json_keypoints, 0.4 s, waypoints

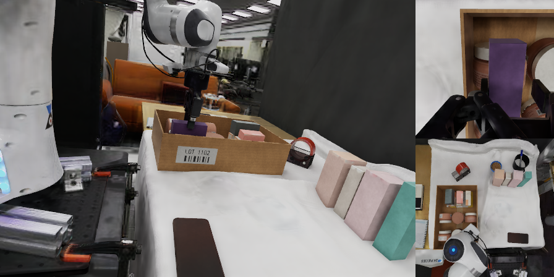R 362 278 145, -2 -1 -100, 0 100 -1, 56. Camera 183 -450 347, 31 90 -31, 95 -27 19
{"arm": {"points": [364.6, 278.5, 265.4, 361.7, 239.7, 145.7, 361.7, 315.6, 145.2]}}

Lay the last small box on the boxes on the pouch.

{"arm": {"points": [366.0, 276.1, 263.3, 366.3, 237.4, 143.6, 365.6, 313.1, 143.1]}}
